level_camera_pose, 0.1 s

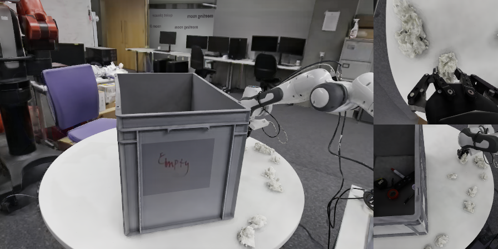R 337 619 1283, -6 100 3, -76 -2 -65, 53. Camera 649, 2 37 93, 100 -5 0
R584655571494600503424498435053

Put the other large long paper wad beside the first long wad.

R583655572496600505427501432013
